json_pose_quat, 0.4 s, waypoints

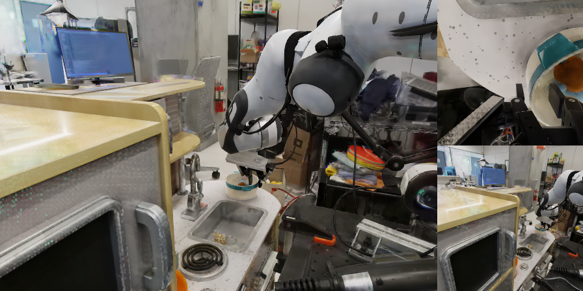R 576 -522 57, 5 -28 -96, 100 -1 5, 34. Camera 240 406 515, 44 -84 -31, -89 -46 0
{"arm": {"position": [0.576, -0.522, 0.057], "rotation": [0.116, 0.704, 0.696, -0.081], "gripper": 0.034}}

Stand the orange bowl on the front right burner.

{"arm": {"position": [0.565, -0.456, 0.118], "rotation": [0.111, 0.664, 0.737, -0.057], "gripper": 0.046}}
